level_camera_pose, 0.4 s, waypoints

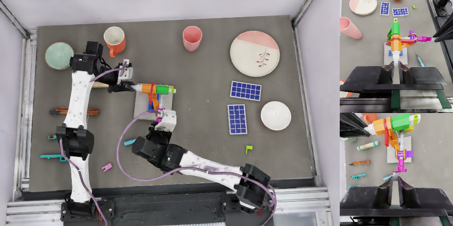R -59 1274 275, -10 61 79, 96 26 -8, 14. L -142 1258 436, 85 52 -9, -9 -3 -100, 13. Camera 1441, 0 97 26, 100 0 0
R485818319490561579596526492014 L465814359585552491491497400013

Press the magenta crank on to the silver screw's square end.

R488818319489561578596526493000 L465814359585552491491497400000
